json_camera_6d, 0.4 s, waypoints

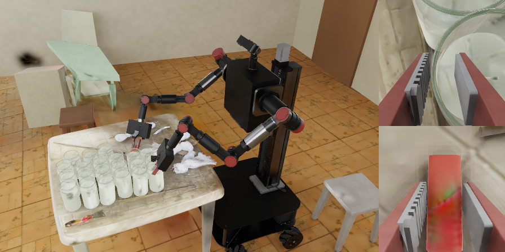R -327 128 2022, -21 97 8, -92 -23 33, 26. L -174 224 1660, -50 74 45, -10 -56 82, 19. Camera 1265, 0 -83 -56
{"right": {"position": [-0.327, 0.128, 2.022], "rotation": [-0.338, 0.003, -0.941, -0.917, -0.225, 0.329], "gripper": 0.026}, "left": {"position": [-0.174, 0.224, 1.660], "rotation": [-0.862, -0.364, -0.352, -0.099, -0.561, 0.822], "gripper": 0.019}}

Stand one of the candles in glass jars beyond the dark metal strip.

{"right": {"position": [-0.325, 0.120, 2.019], "rotation": [-0.345, 0.011, -0.939, -0.915, -0.225, 0.333], "gripper": 0.037}, "left": {"position": [-0.172, 0.216, 1.655], "rotation": [-0.863, -0.362, -0.352, -0.102, -0.558, 0.824], "gripper": 0.000}}
